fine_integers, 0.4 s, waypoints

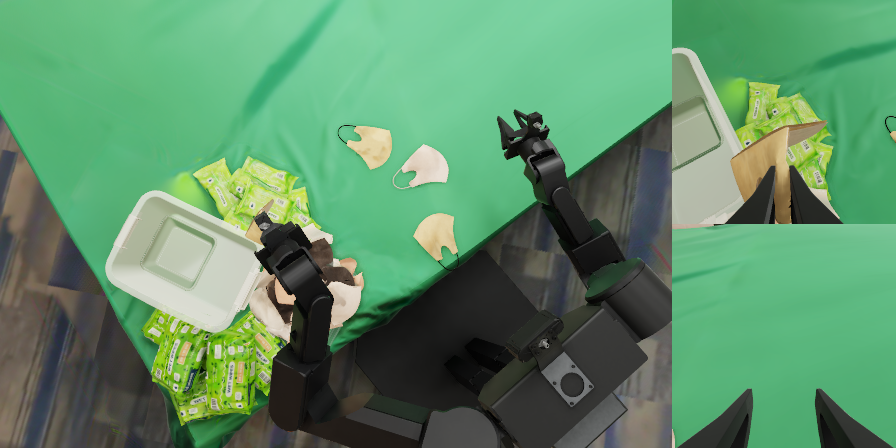R 412 -389 158, 88 -28 -38, -31 -95 -1, 41. L 551 220 322, 74 -7 -67, -10 -100 0, 8. Camera 364 204 1437, 9 -8 -99, -64 -76 0
41203,-38944,15837,24493,-3963,16426,4119,55084,22028,32153,28381,-1402,12553,840

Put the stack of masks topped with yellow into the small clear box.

41204,-38934,15833,24466,-3992,16434,4184,63249,36029,32424,29519,1329,11741,0
